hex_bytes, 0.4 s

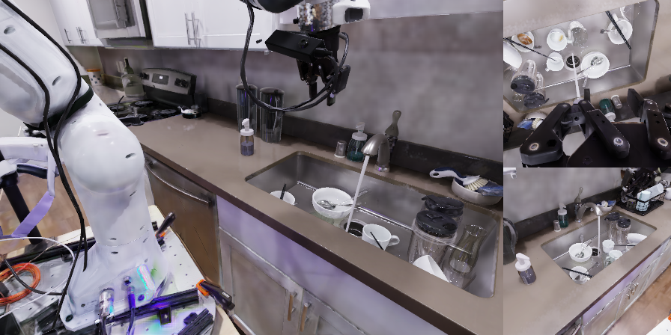R 175 125 619, 21 92 32, -56 -16 82, 55. Camera 468, 0 46 89, 100 1 0

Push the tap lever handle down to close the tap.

6027E594D8437297D1601
